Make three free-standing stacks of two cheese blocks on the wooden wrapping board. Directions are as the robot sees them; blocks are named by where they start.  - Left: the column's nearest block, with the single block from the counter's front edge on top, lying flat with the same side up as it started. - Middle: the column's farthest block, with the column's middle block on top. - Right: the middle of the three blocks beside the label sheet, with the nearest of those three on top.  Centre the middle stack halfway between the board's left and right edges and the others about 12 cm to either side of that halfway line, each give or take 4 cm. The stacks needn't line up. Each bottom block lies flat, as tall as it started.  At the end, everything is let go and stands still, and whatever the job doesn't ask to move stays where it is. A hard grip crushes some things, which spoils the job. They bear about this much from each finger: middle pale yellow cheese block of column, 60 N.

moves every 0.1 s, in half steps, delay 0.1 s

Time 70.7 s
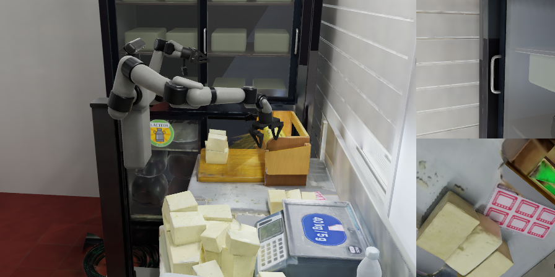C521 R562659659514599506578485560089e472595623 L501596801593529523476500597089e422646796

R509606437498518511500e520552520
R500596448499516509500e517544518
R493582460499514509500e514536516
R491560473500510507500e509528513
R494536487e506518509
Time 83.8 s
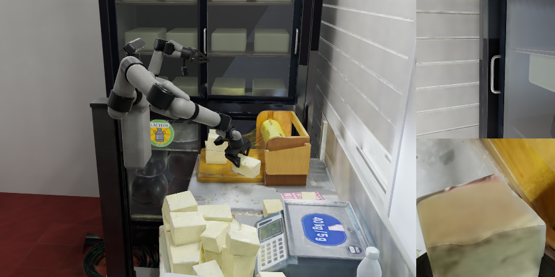C521 R534686674524591534553459574062e460597612 L501596801593529523476500597089e422646796

R372540641506432502490e522556514
R387528613507442500490e517550514
R411520580504456500490e512540510
R443512549504474500490e507528507
R474504522502490501490e503514502
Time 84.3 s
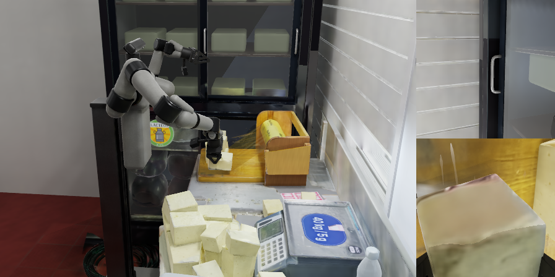C521 R509693703505589545510455589062e465608614 L501596801593529523476500597089e422646796

R491502506
R492502505
R491506504
R491506504
R492504505
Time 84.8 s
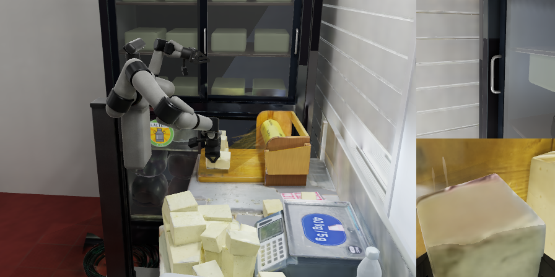C521 R508693704504589546508454589062e465610615 L501596801593529523476500597089e422646796

R495500504
R496500502
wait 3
R498506499
R498510499
R500514500
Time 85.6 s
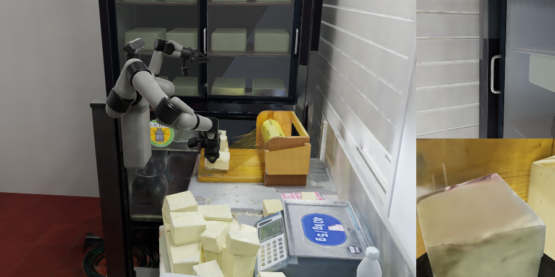C521 R507694705504589545507454589062e465610615 L501596801593529523476500597089e422646796

R501510498
R503510499
R503510499
R503512499
R503510499
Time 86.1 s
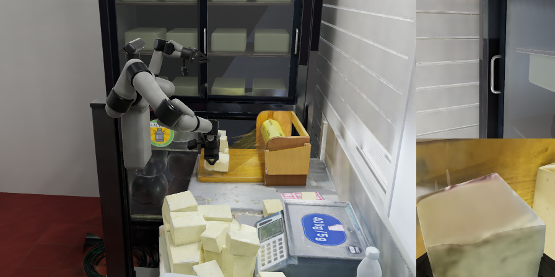C521 R506696705503589545507455589062e465612615 L501596801593529523476500597089e422646796

R503510499
R503510499
R503512499
R503510499
R503506499
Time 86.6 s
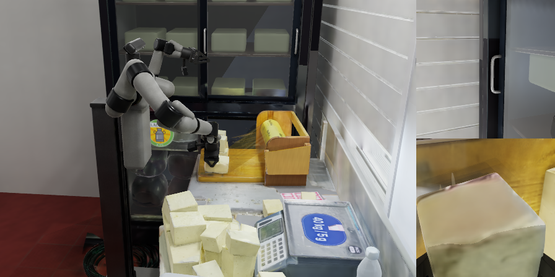C521 R506699705503589545507455589062e466613616 L501596801593529523476500597089e422646796

R503508499
R503508499
R503508499
R502510501
R503510499
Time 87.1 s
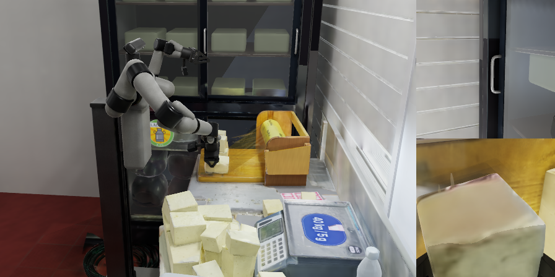C521 R506699705503589545506455589062e466614616 L501596801593529523476500597089e422646796

R503512499
R500500500
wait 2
R502504497
R502504497500500500529
R502504497500500500529
R502504497500502500521
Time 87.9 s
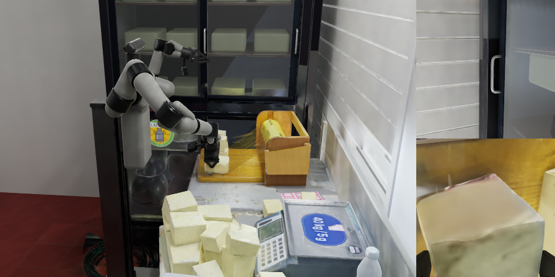C521 R506699706503589546506454589077e466614616 L501596801593529523476500597089e422646796

R500504496
R502504497
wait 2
R500486488
R500470481
R503454462497506501500
